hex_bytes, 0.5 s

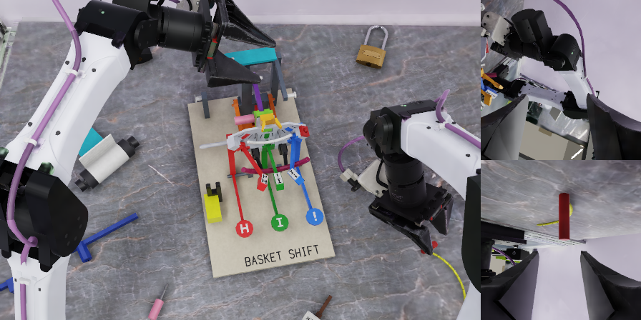R 321 798 224, 31 87 -37, 70 5 71, 43. L 21 565 429, 94 34 5, 31 -91 29, 60. Camera 868, -1 91 42, 100 1 0

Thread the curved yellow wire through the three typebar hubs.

80980389080080080083A80080080080080080052D
